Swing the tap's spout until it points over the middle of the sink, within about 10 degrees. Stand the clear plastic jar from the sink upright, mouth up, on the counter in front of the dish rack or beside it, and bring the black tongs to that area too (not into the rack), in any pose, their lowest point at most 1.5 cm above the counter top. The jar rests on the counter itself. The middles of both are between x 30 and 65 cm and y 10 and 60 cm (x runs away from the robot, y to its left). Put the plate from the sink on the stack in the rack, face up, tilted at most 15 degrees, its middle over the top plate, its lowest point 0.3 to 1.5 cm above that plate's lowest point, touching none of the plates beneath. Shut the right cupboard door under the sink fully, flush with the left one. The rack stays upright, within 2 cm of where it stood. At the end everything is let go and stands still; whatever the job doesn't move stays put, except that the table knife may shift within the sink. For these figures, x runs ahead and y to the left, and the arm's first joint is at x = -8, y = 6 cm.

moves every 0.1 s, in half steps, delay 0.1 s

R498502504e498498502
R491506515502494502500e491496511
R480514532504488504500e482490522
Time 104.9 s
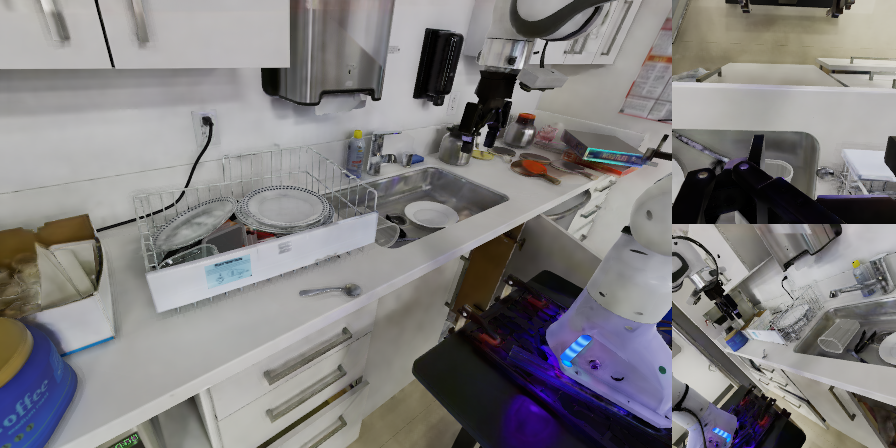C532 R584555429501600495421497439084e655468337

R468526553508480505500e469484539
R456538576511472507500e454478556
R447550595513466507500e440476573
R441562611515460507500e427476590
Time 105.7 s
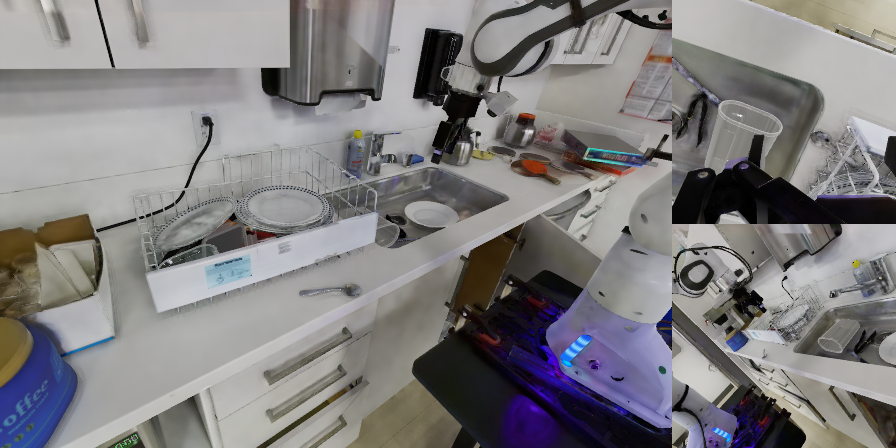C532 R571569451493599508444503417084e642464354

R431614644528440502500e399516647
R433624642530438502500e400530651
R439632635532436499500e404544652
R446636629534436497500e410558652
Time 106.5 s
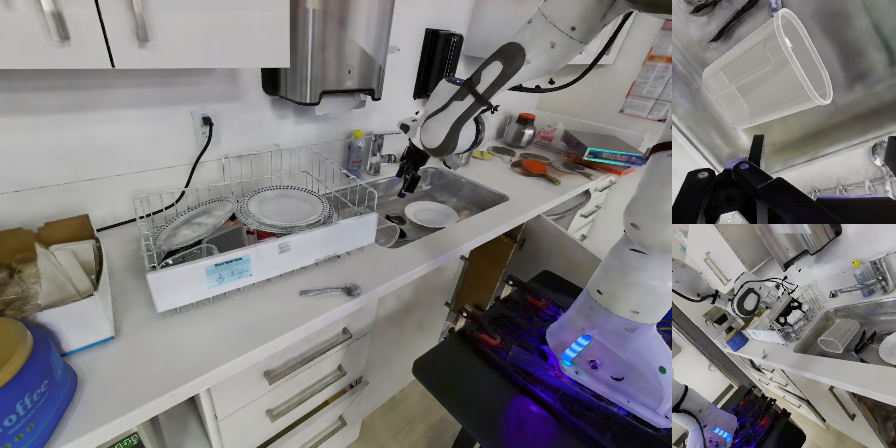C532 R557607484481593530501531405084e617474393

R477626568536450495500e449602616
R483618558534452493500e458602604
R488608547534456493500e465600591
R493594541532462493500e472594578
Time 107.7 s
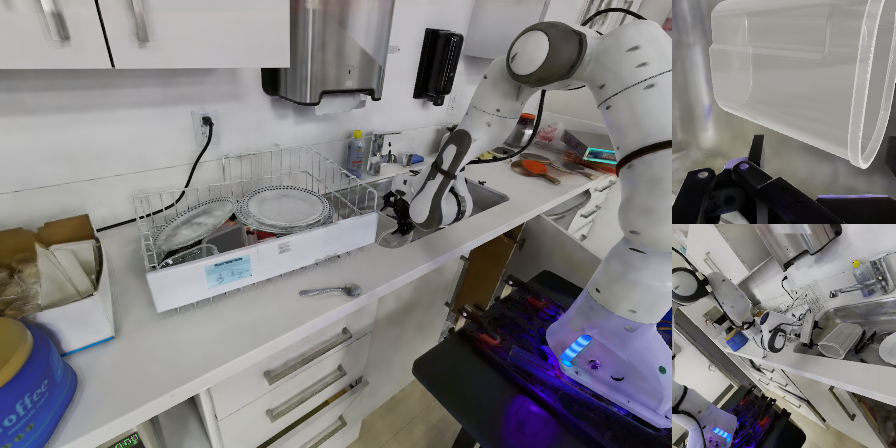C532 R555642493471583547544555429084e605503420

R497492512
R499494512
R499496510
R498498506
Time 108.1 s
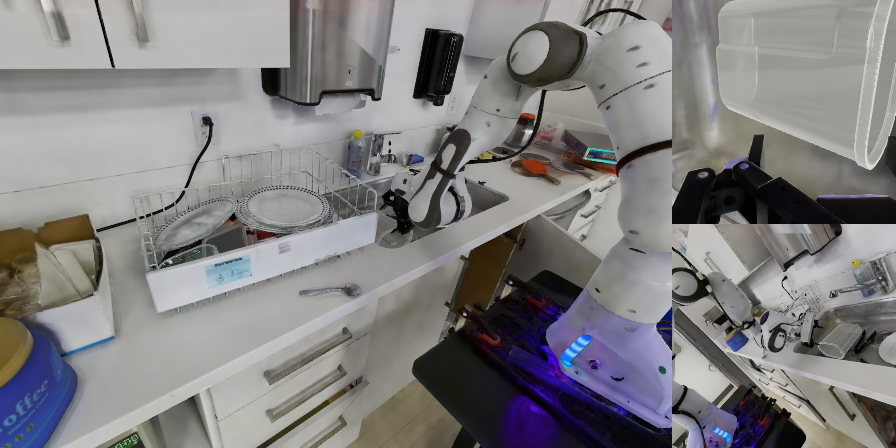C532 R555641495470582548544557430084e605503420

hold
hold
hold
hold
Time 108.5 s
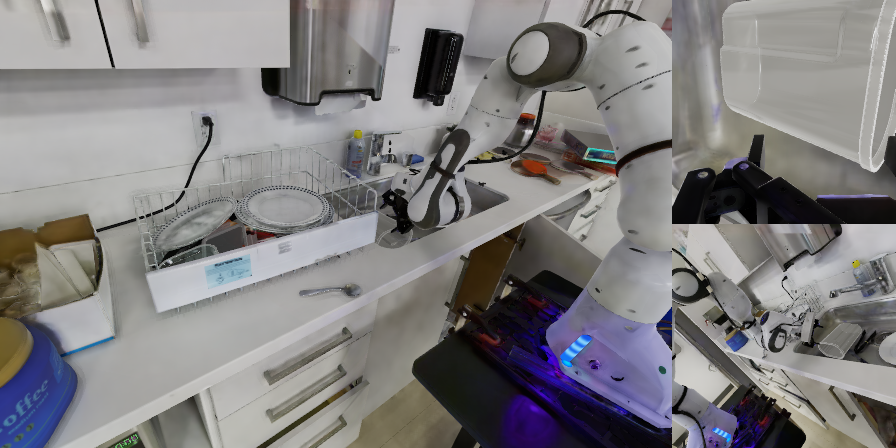C532 R555641495470582549543557431084e606503421

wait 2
R520508500
R538514499
R554522498498500498490
R562528495496498498490
R544534498496498498483
R524540504498496500491
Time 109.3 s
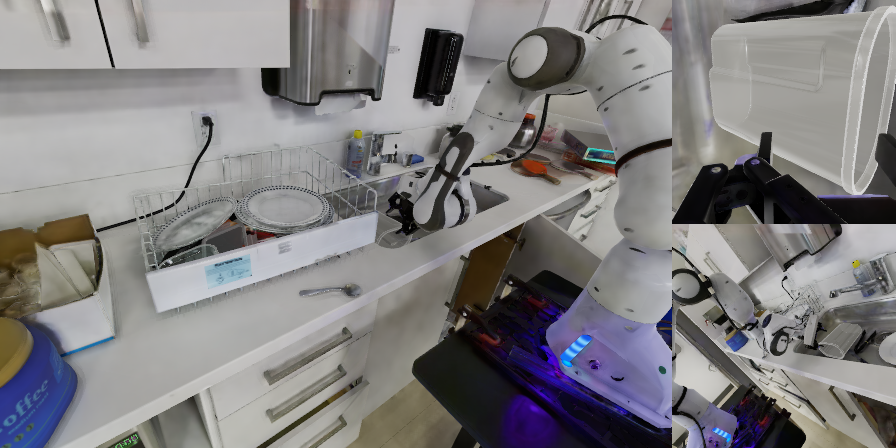C532 R562645497471583549543557430074e608505423

R503540508498496500491
R485542513
R483530511
R485518509
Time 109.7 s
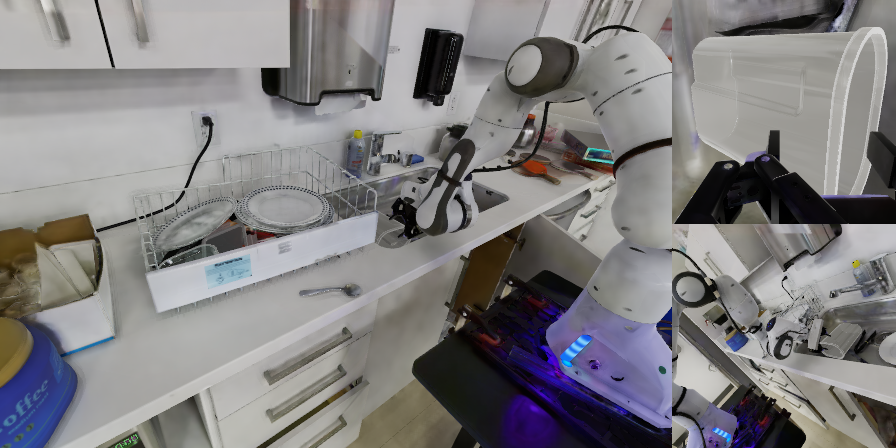C532 R565650498472583548543556429064e610509426

R490508505
R494502502
R496500498500496500460
R496500496500496500460
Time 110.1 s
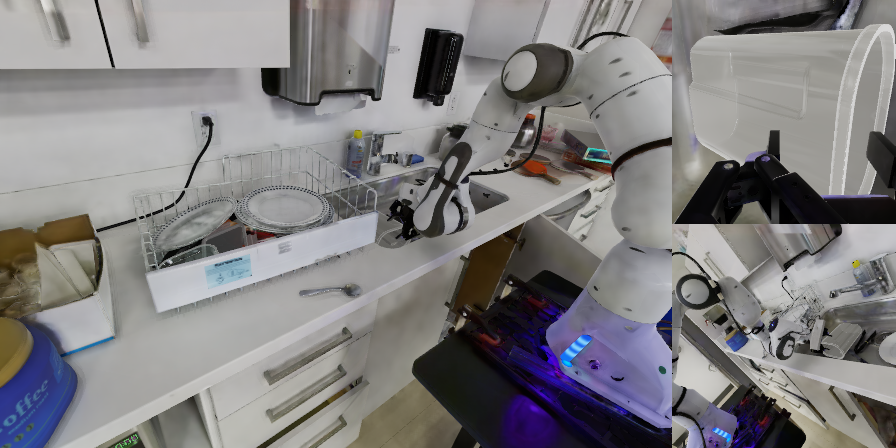C532 R563652499471583548543556429063e609511427

R498500498500498500460
R500500498500500500460
R502500500498500500460
R504502500498500500465
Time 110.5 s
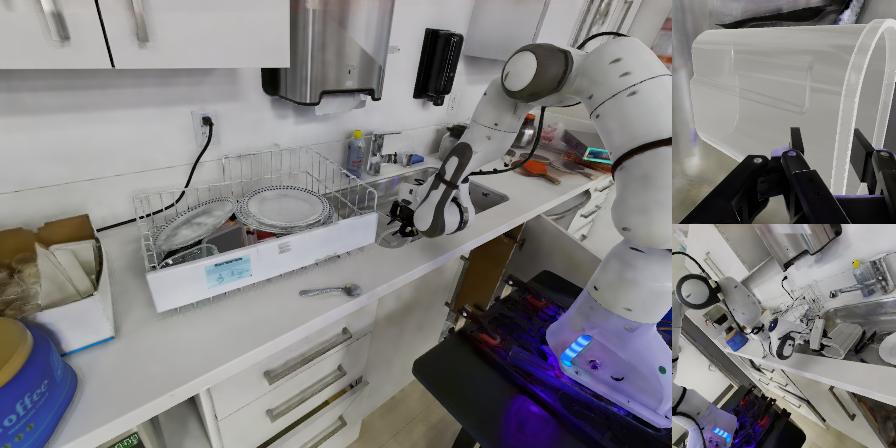C532 R562651499470582548544557431033e610511427

R507478493496502500470
R507450491496502498470
R507404489492502497470
R509366483487502493472
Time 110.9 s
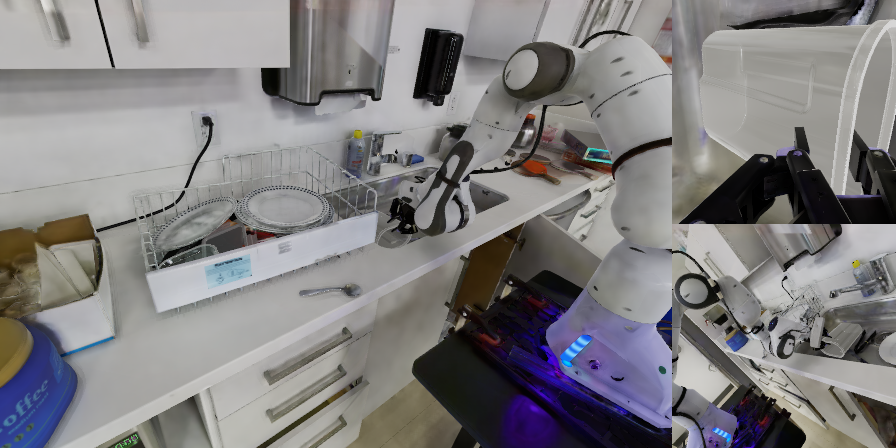C532 R562648501469582549544558432027e611509426

R514340473483502491475
R515322465479502490479
R517364459483502491484
R520366454479500488488
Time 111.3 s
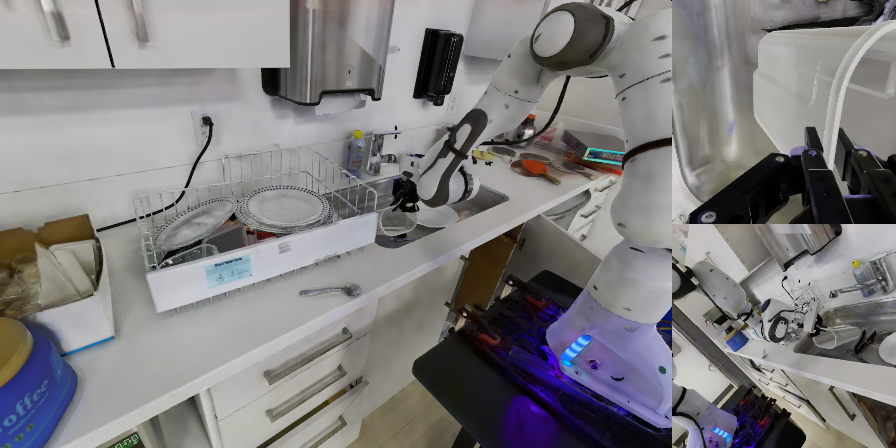C532 R562629503472585545546553429010e615494417

R522366452473498484493
R519354456464496479500
R519334464462496475500
R513326459460494473500
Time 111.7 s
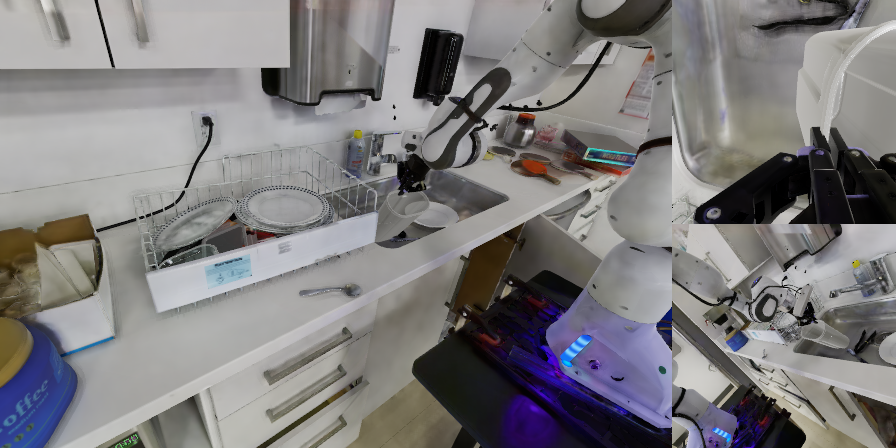C532 R564612498480593531551537422004e621481405

R502328450458494473497
R486344423460492475497
R472360402462492479497
R463386395469494484497
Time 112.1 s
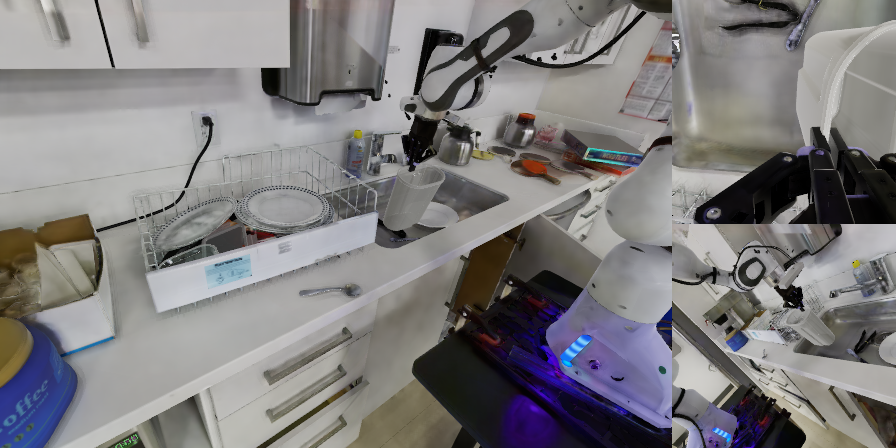C532 R567589492495599511557512419004e624472393

R461406393473496488497
R468438422481498493497
R478460450488500499497
R484476471494502502497
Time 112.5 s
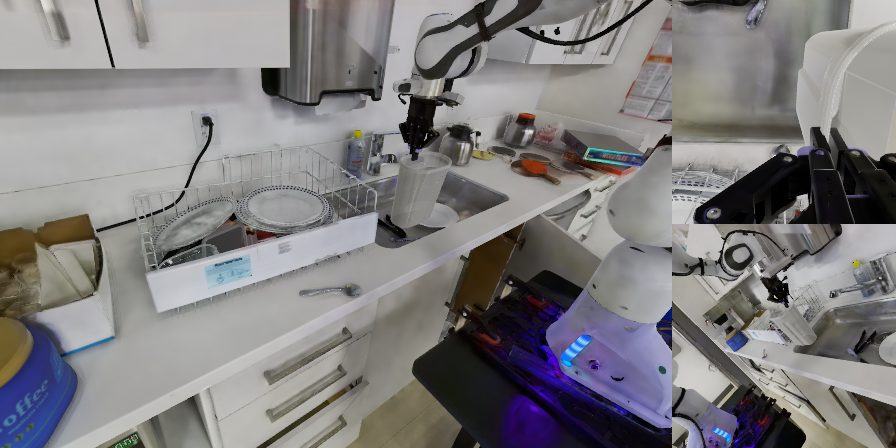C532 R563577480504600500560498420004e624470387

R486484479494502504497
R486484481496502504497
R486484481496502504497
R487484485
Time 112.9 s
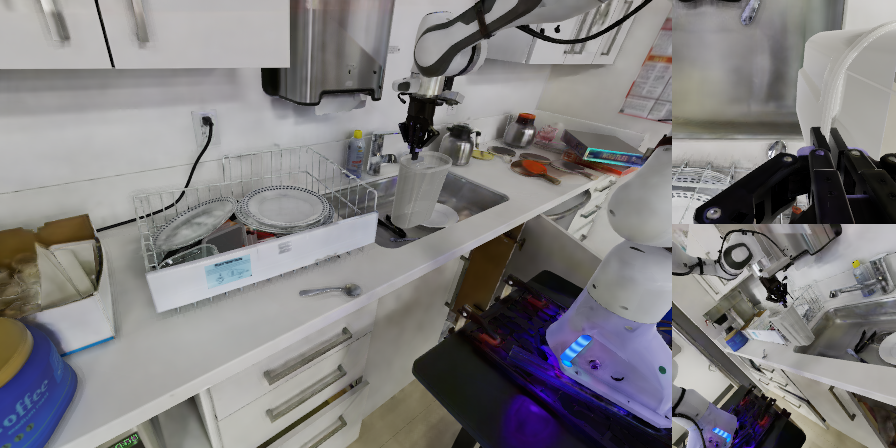C532 R563577479503600498559497420004e624470386

R489484487
R493488493
R498494496
hold
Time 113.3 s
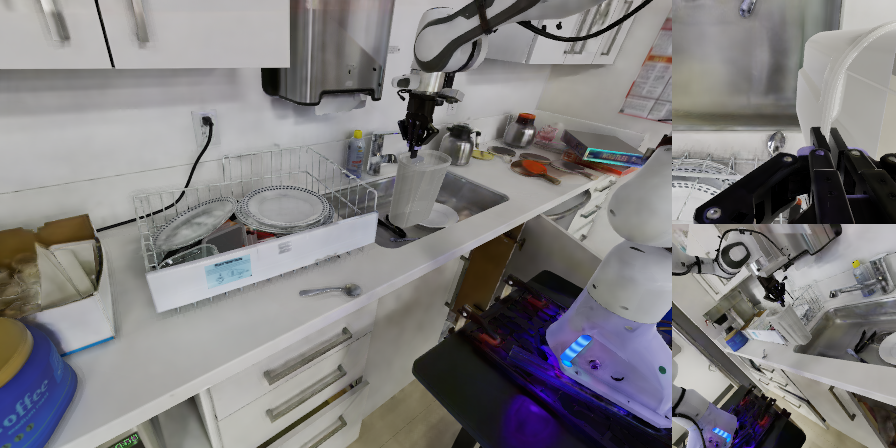C532 R562575477502600498559497419004e624469385

hold
R502504500
R502504500
R502504500
R502504500
R502504500
R502504500
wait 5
R504508474498502498497
R508514445496502498497
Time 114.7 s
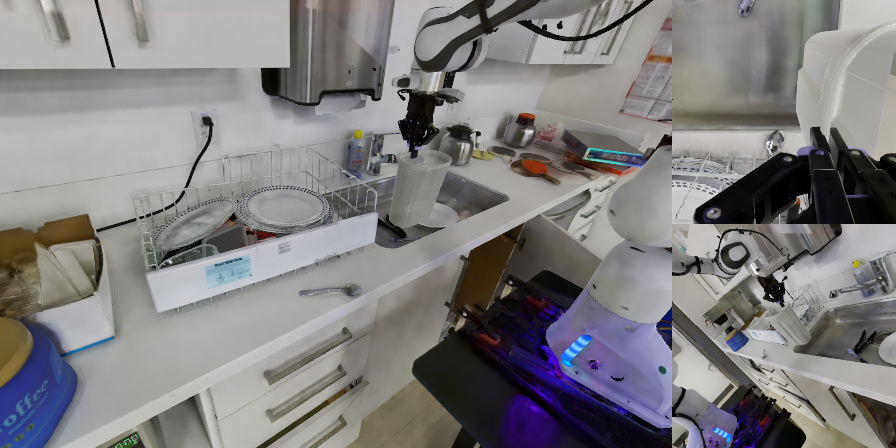C532 R562575477502600497559496419004e624469385

R508512447
R506508429498504496497
R503506417498504496497
R502506406498506496497
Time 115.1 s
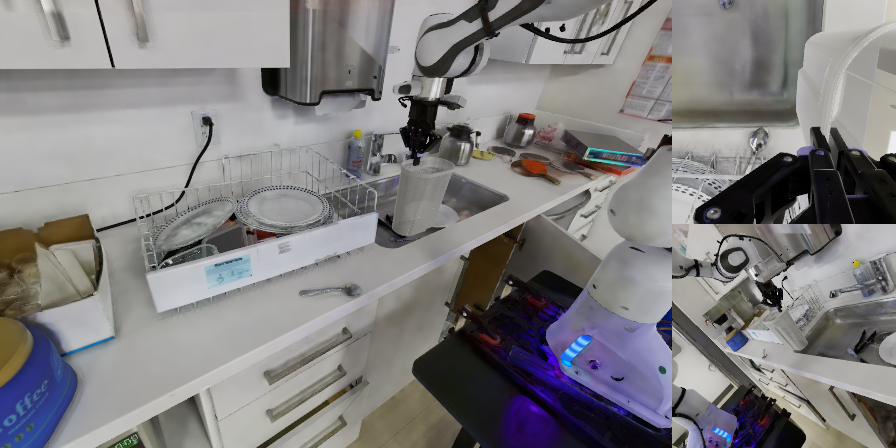C532 R563578470504600493559492420004e625468382

R488508401500506496497
R476508402502506496497
R465508411502506498497
R450506422504506500497
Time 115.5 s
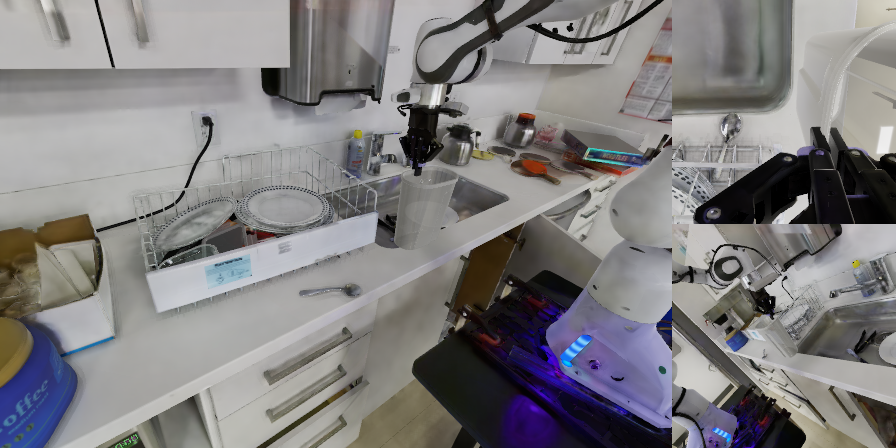C532 R561581456506599490558488419004e625467377

R436506433504506502497
R429506442506504502497
R423506446506504502497
R420508448504504502497
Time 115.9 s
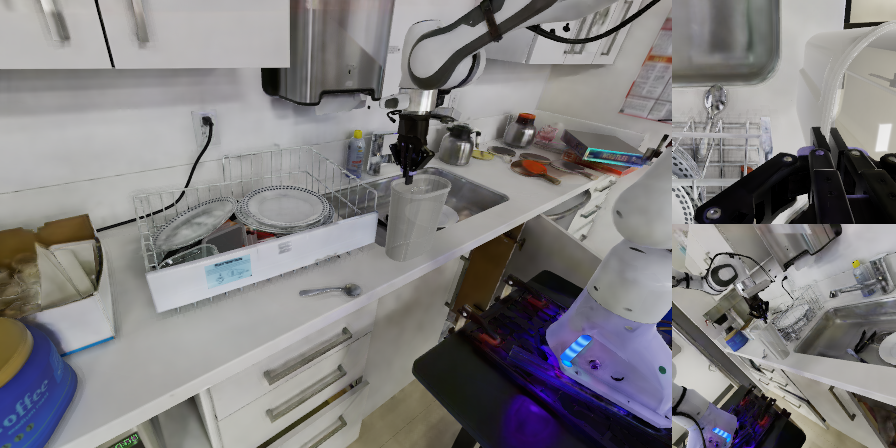C532 R551582444507599490557488419004e624466373

R418510452
R414518455
R408522457
R417522467
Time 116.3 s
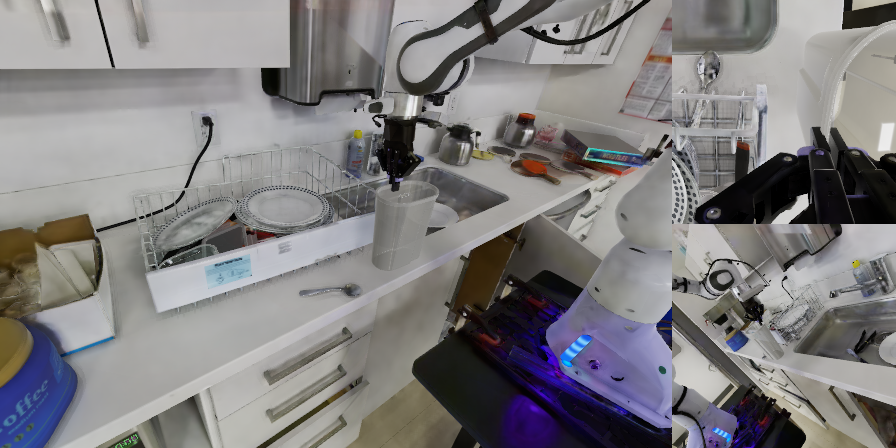C532 R542583436506599491557489419004e622466373

R432530481
R449538494
R464538505
R475534510
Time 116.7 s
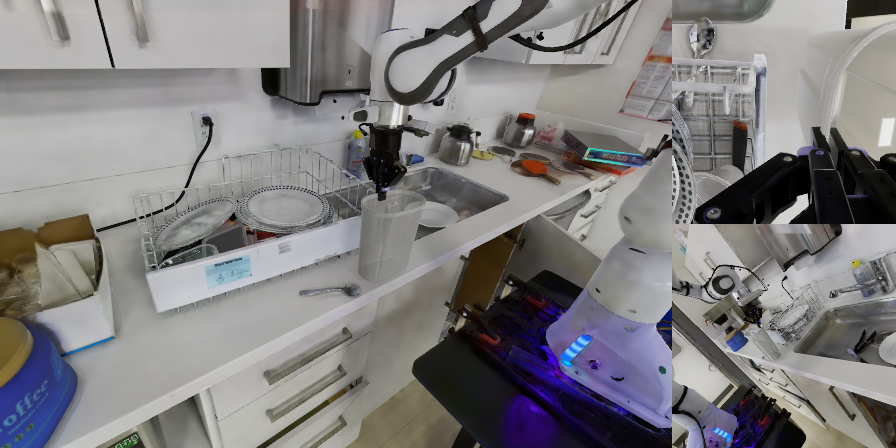C532 R534588430506599490557488418004e619468376

R479522512
R481510512
R483504511
R485504509
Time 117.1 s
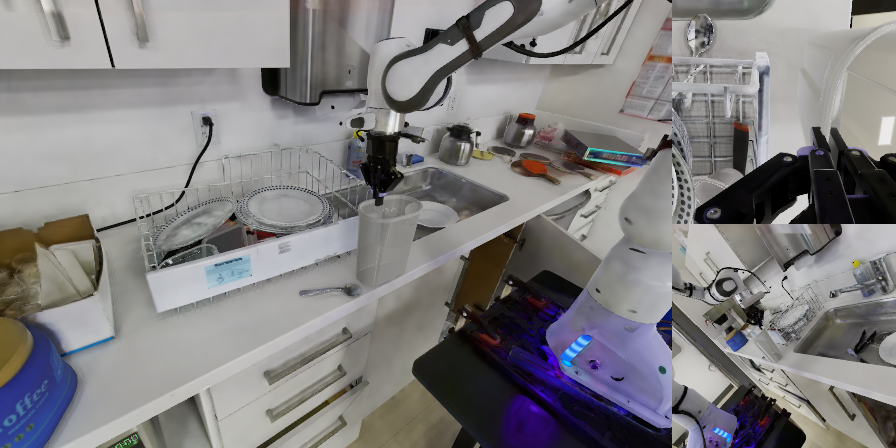C532 R533590430506599489556488418004e617469379

R485504509
R485504507
R488504505502500500531
R492504503502500500531
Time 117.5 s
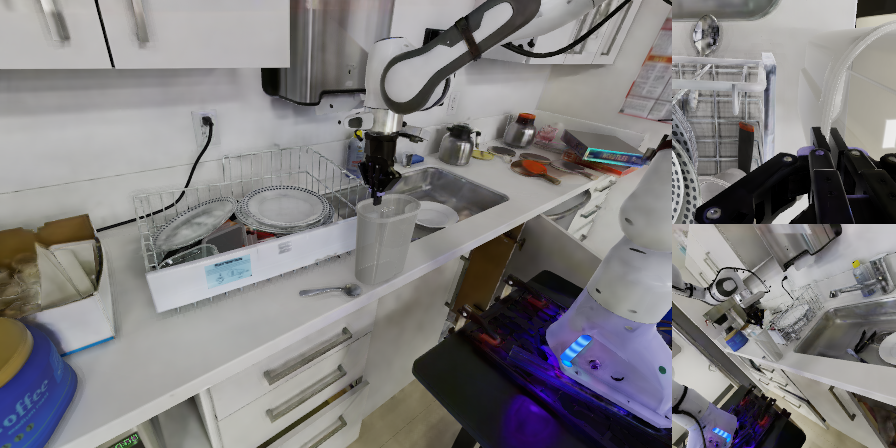C532 R532590431506599491556490418005e617469379

R496504500500500500529
R500502500500500500520
R504464500500500500512
R506428500
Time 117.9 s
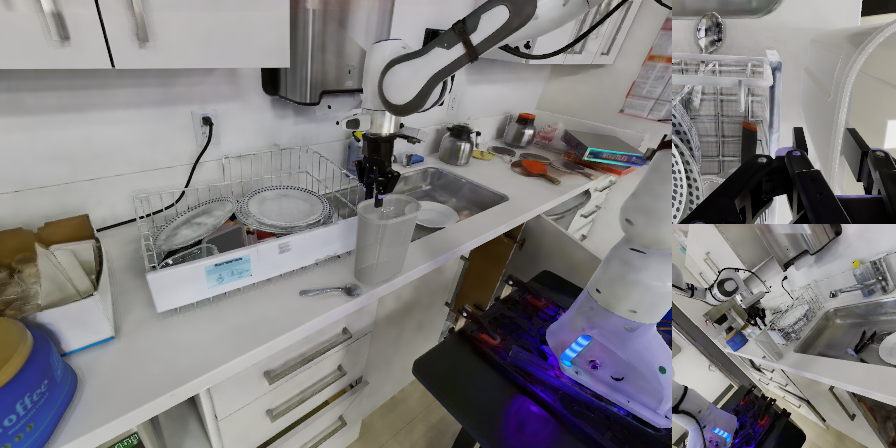C532 R531591432505600492556490418035e617469379

R537392507500500498507
R569368508498500498507
R605366514498500498514
R630372518498498500508
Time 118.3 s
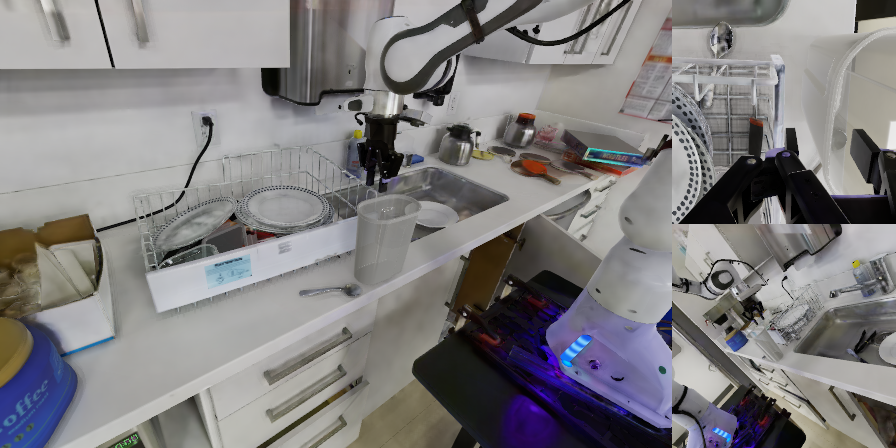C532 R533579435506600493555491417042e619467375

R644384517496498500515
R647394510496496502508
R647402506496496502515
R645404502494496502508
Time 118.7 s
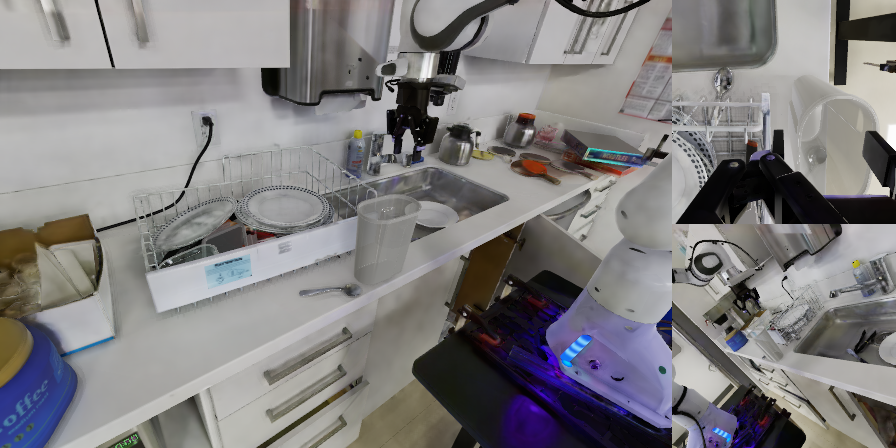C532 R551562442507600494554491417059e628464364

R628416498494496504513
R612426493494496504506
R573452484494496504505
R542476475494494504500
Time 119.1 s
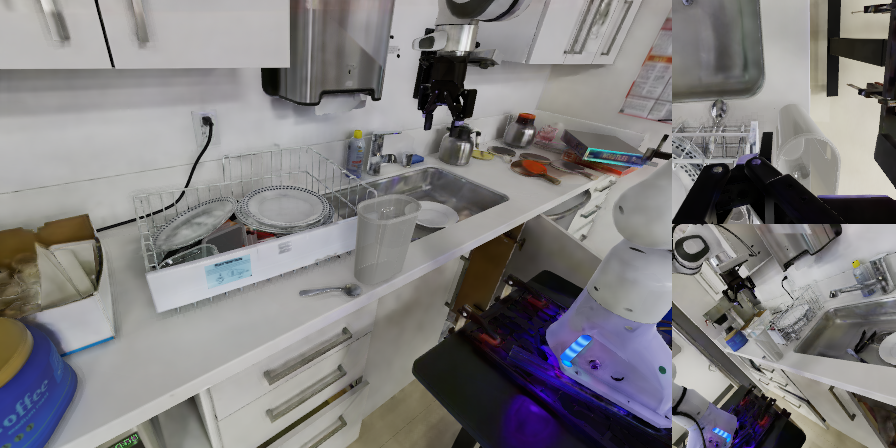C532 R570548447507600494554491416073e634464355

R520492472494494504500
R514500471494494502500
R512502473494494502500
R512500473494496504500
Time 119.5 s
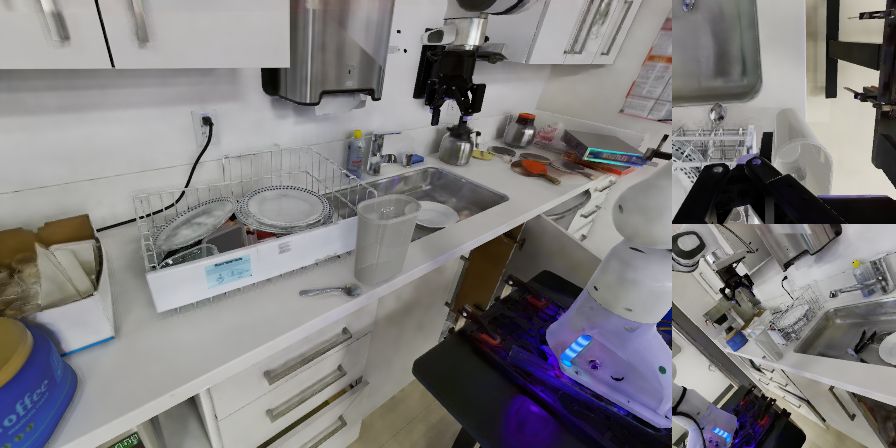C532 R571547446507600494554491417073e635464353

R510498477494496504500
R509496483
R507496491
R504498498
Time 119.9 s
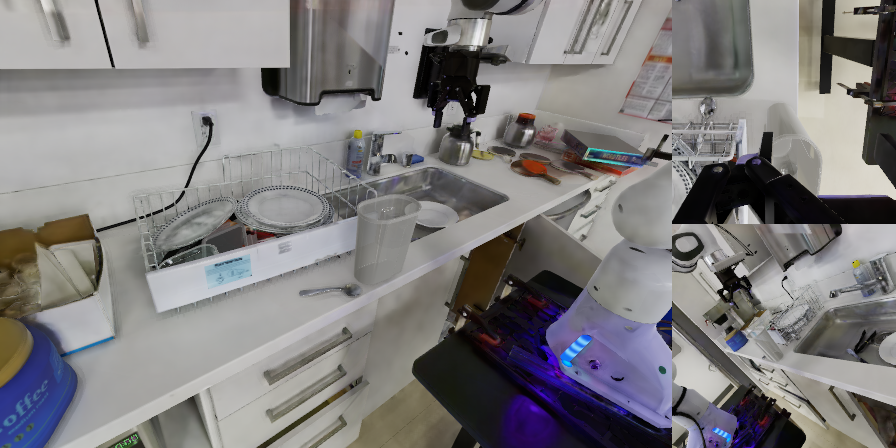C532 R572547443506599492556490418073e635464351

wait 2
R498502504
R498500504
R498500504
R496500502
R496500502
R496500502
R496500502
R495504508500502500500e497500510
R488514529502510502500e490498527
R477528558504520504500e482498550
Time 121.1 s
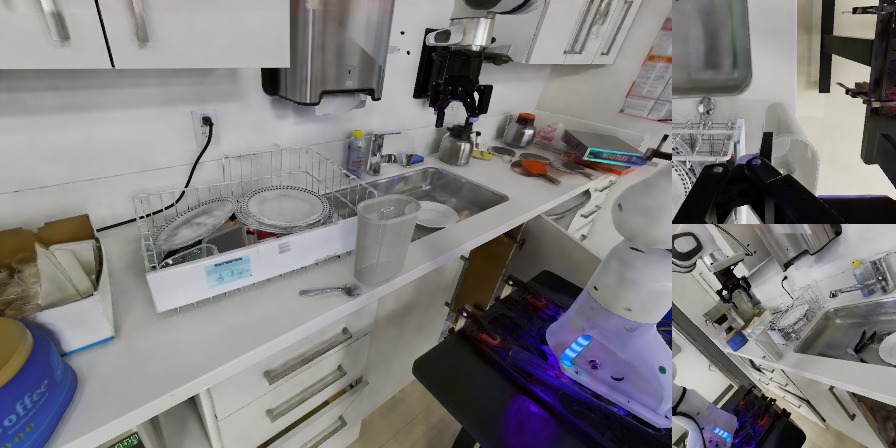C532 R573547443506599491556490418073e635464351

R464548595507534507500e472498580
R454570630509546509500e461502612
R449596659509558511500e453510642
R446622681509566511500e447524665
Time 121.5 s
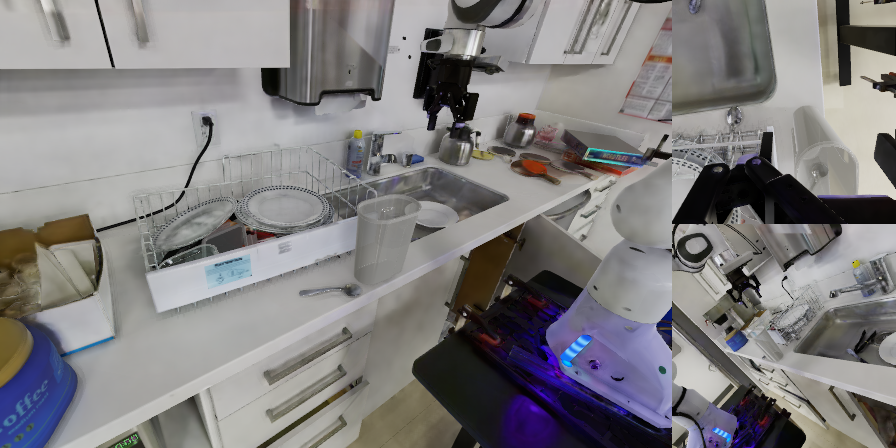C532 R569554455500600494543495410073e633464360

R449646695509574511500e443540683
R454670702509580511500e441560693
R462690704509586513500e444580697
R472640647507562509500e460566646
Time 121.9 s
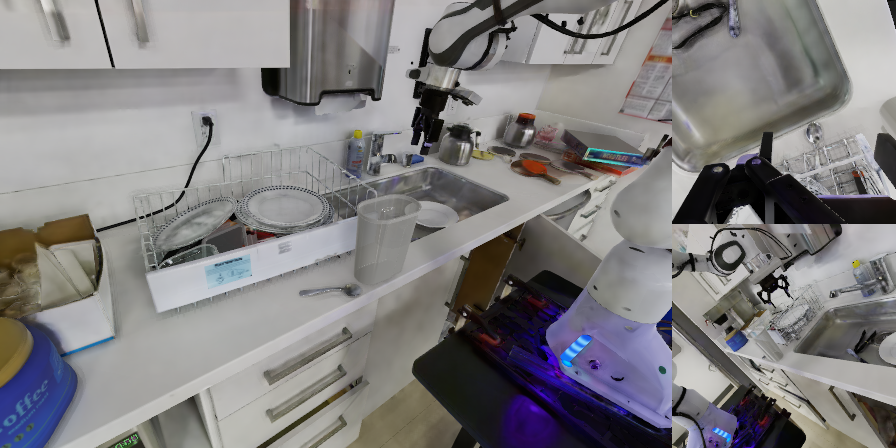C532 R565575481491600500507501400073e626468382

R479650642507564509500e463582641
R487662643509570511500e467598639
R502690650511580513500e468620645
R518720643509584513500e470640647
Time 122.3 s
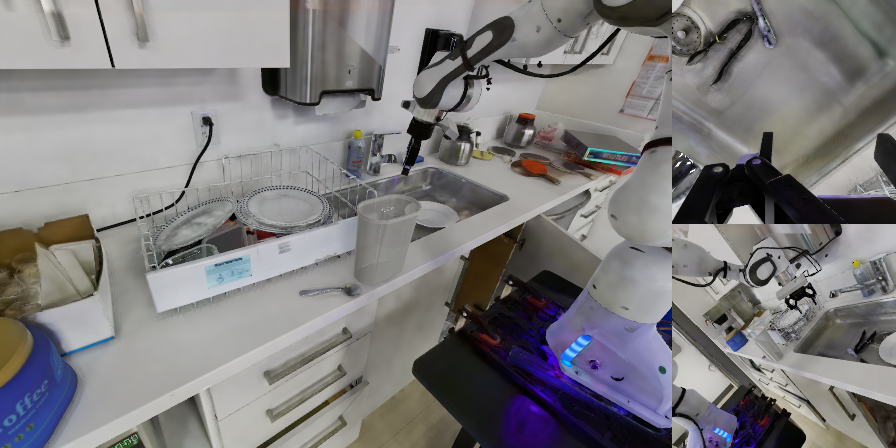C532 R564599502486599507472502404073e621480404

R528734628509582513500e473656641
R531728608509576513500e480660622
R529706586511568513500e484654602
R525678566511560513500e488642579
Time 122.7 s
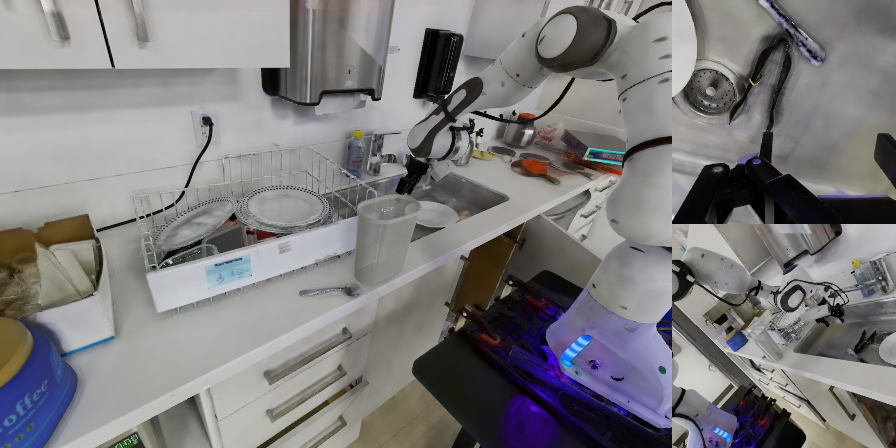C532 R572633517484597516435502424073e619499423

R520644551511550511500e491620559
R511608537509538509500e493596541
R500568530509526507500e494568525
R490532523506514505500e495540512
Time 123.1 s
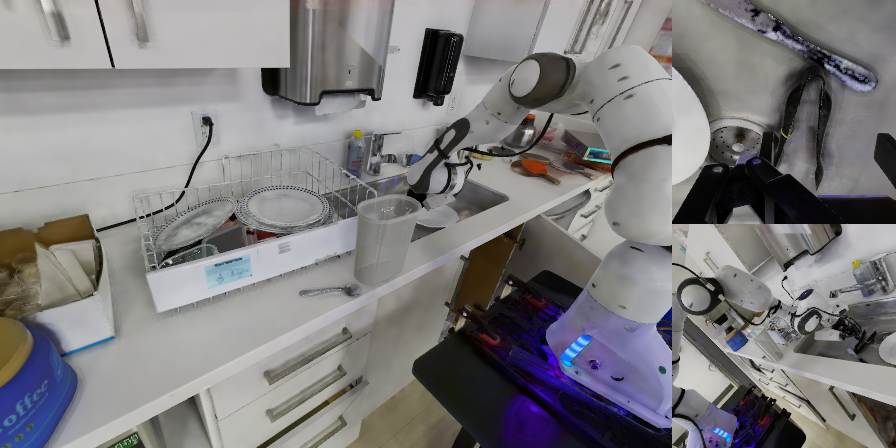C532 R578656523484596522418500442073e618516432

R485508517506508504500
R483496513504504502500
R485494509
R484498505
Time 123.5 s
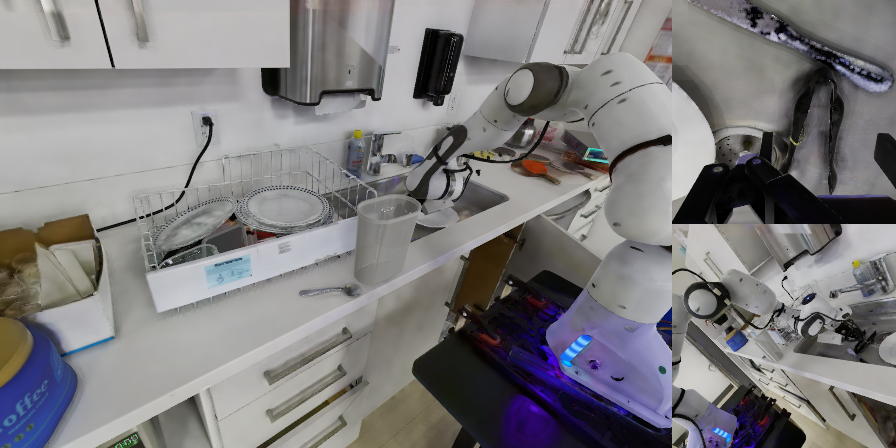C532 R578659525484596524416499446073e618520433

R486500503
R486500501
R488502501
R492502501
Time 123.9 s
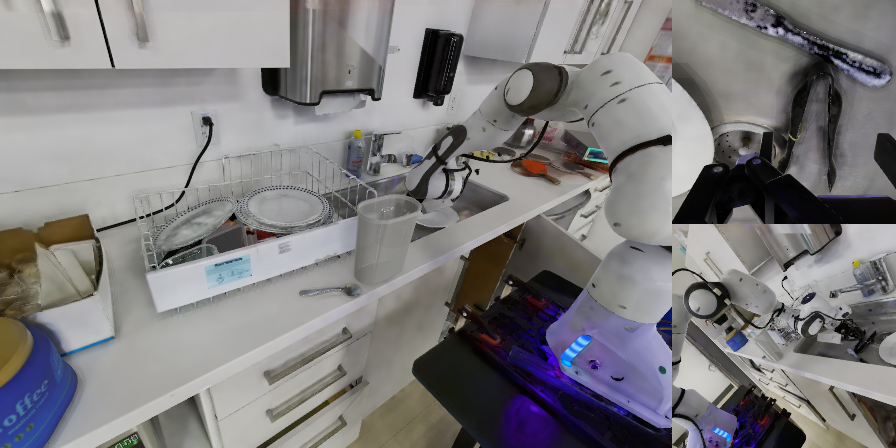C532 R577659525483595525415499447073e618520433

hold
R502502502
R504500502
R504500502
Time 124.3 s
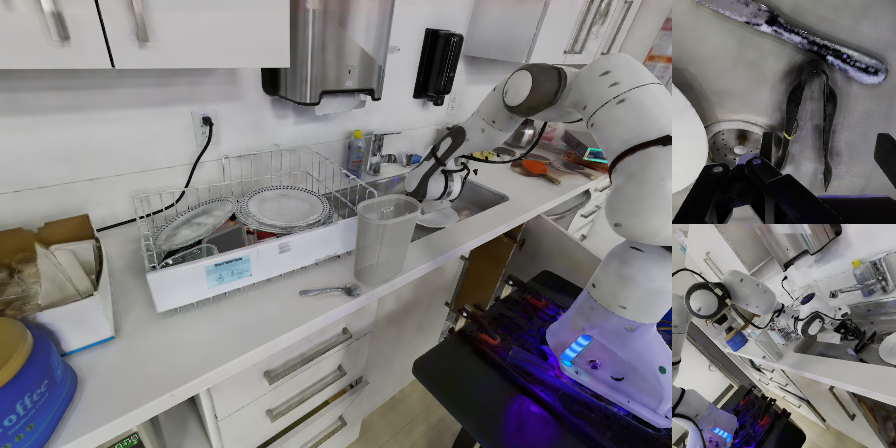C532 R576659525483595525415500447073e617520433

hold
hold
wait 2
R498522506500504500500
R497546514500506500500
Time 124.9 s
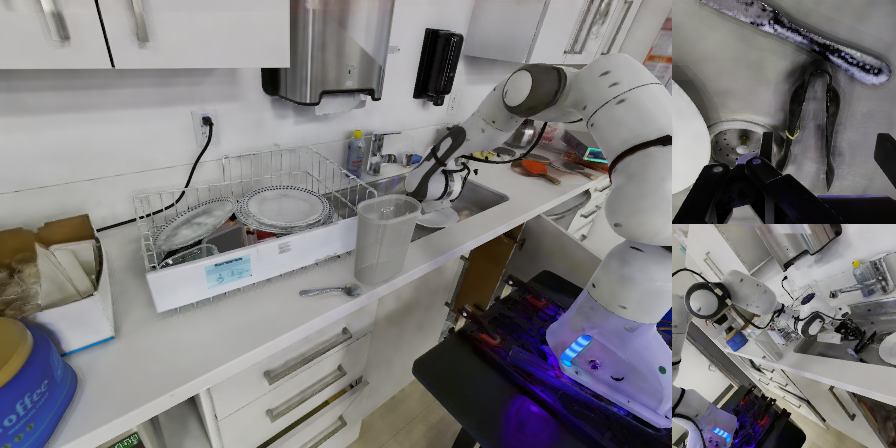C532 R576659525484595526415500447073e617521433

R493562519500506500500
R490572521
R488564521
R488554523
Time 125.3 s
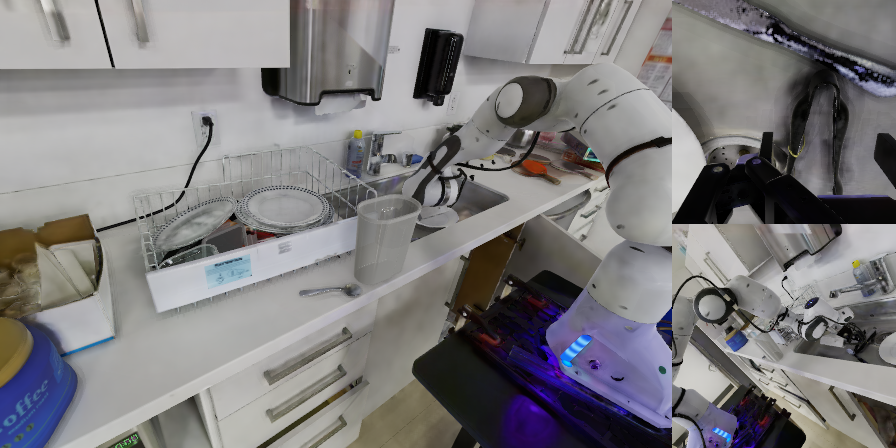C532 R576667526485596525414500448073e615527435

R492532521
R495516516
R497504510
R498500506
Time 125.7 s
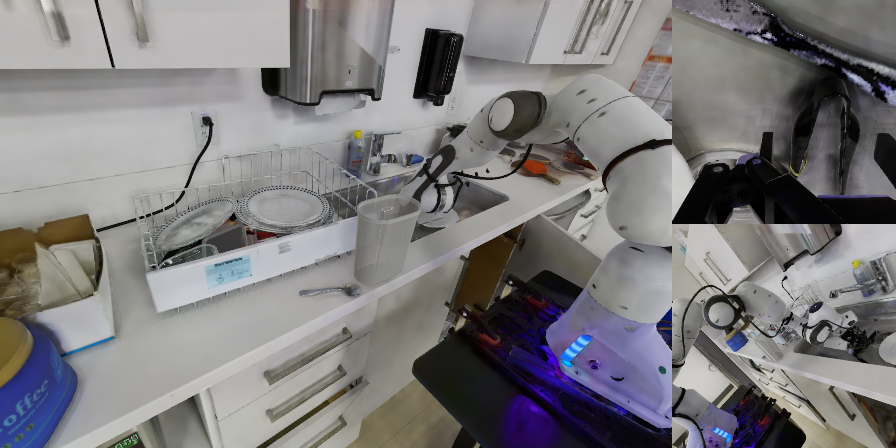C532 R575672528485595526414500449073e615533436

R500498504500502500460
R500500502500502500460
R500502498500502500460
R500502498498500500460
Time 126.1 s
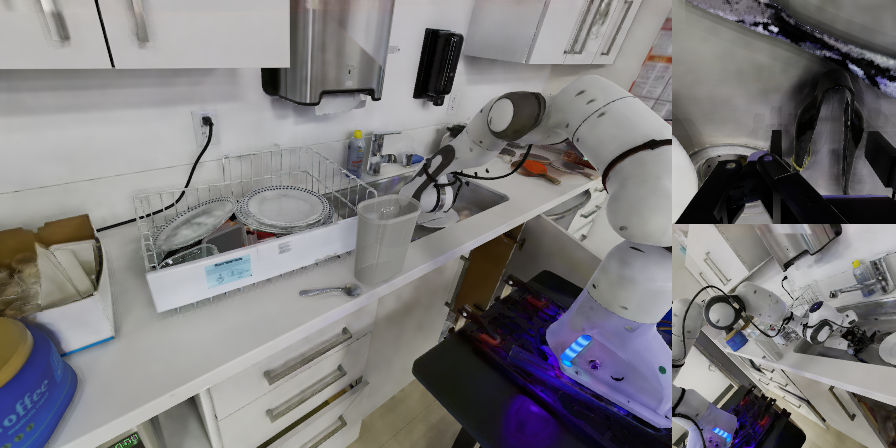C532 R575672529485595527414501449057e614534436

R500502498498500500460
R502500498498500500460
R501470492498500500465
R501438486498498500468
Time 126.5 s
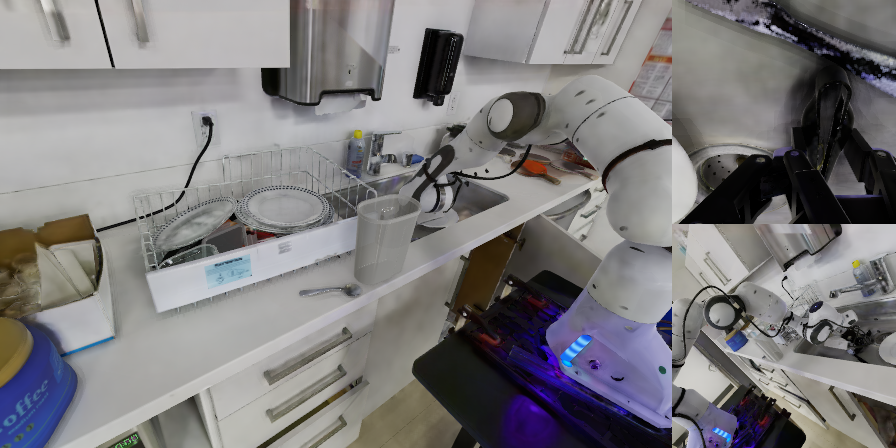C532 R575672529485595527414500449032e614533435

R497402462498494500468
R497372432498490500468
R494356402496488498490
R501386410496488498490
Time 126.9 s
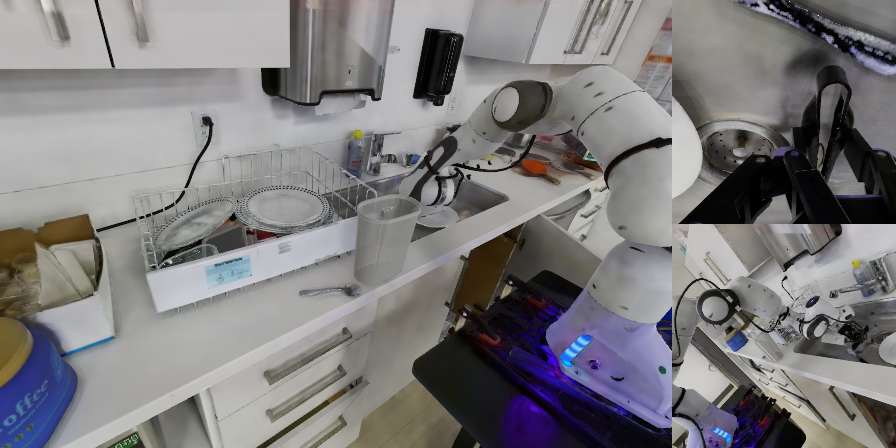C532 R573660528484595527414500448032e615524433

R504386397498486498490
R505384389498484498490
R502374381498482498490
R504396401500484498490
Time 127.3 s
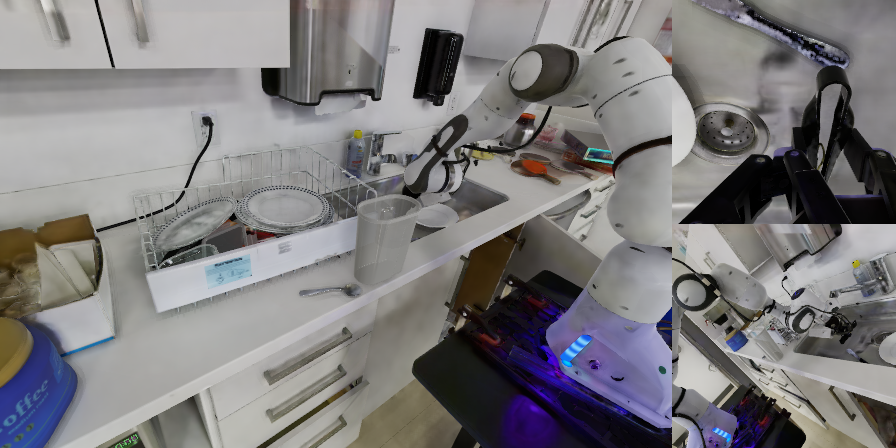C532 R571648519483595526416500445032e615510428

R504388401500482498490
R502384398500480498490
R493372390500478498490
R489360387500476498490
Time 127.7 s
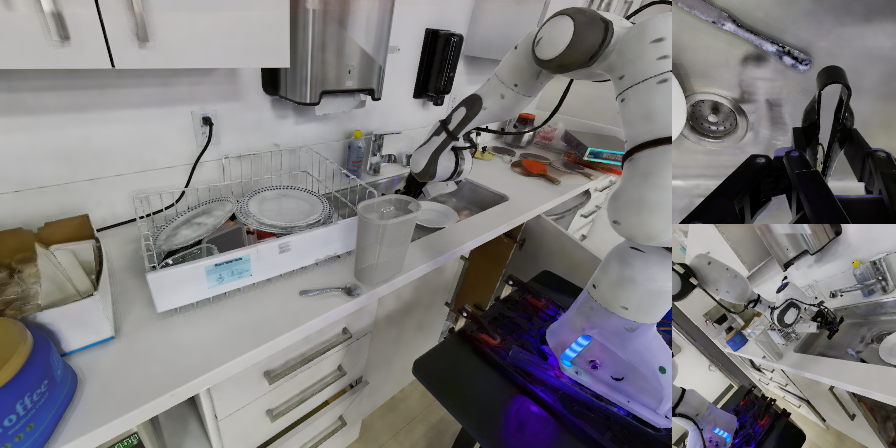C532 R569634509481595525419500441032e618496420

R500392406498480498490
R499390408498480496490
R496388406498478496490
R484378403500476496490
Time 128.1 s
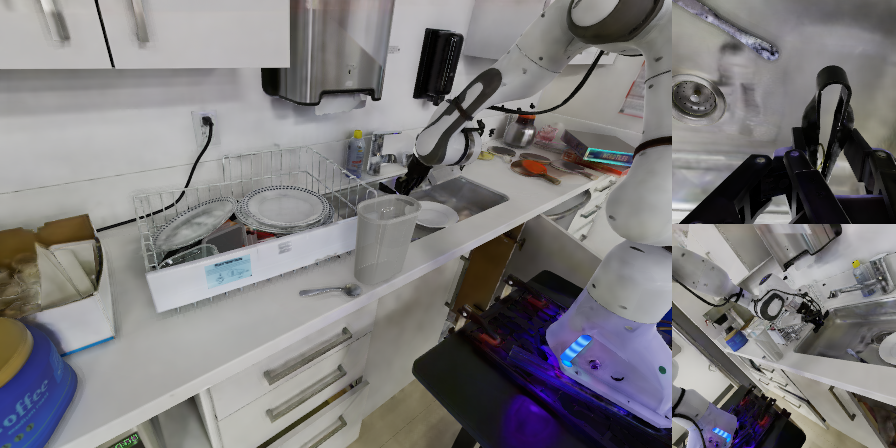C532 R565619499479595524424499435032e621484409

R478366399500474496490
R476362398500474496490
R478362397500472494490
R482364401502472494490
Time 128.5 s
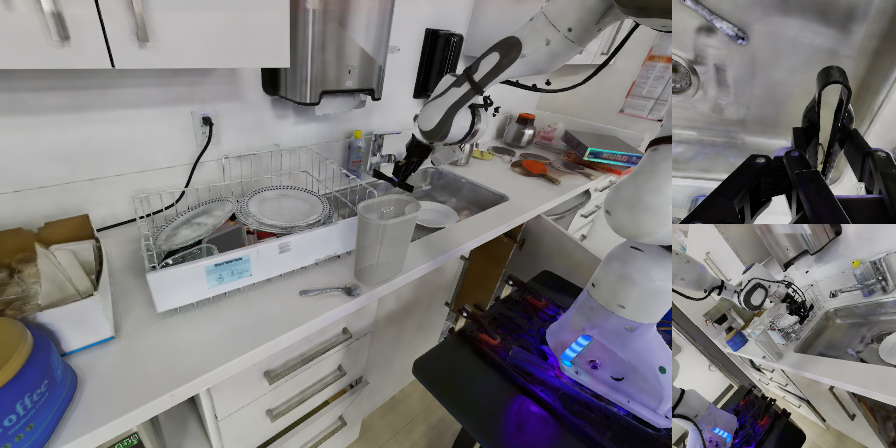C532 R557601489475595521431498428032e624474396

R482368403502474494490
R489384413502476494490
R496400422504478494490
R507438443504484494490
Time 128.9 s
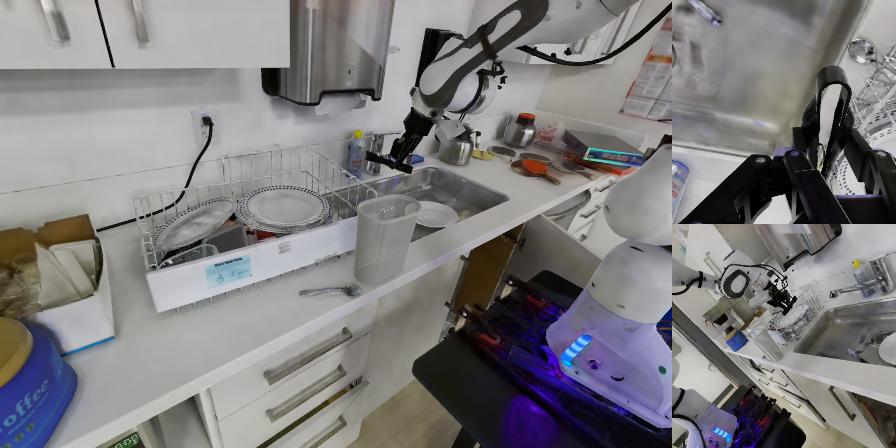C532 R550582478473595518439498421032e625468381

R517470459504488494490
R522492472502492494490
R520502478502492494490
R519502482500494496490
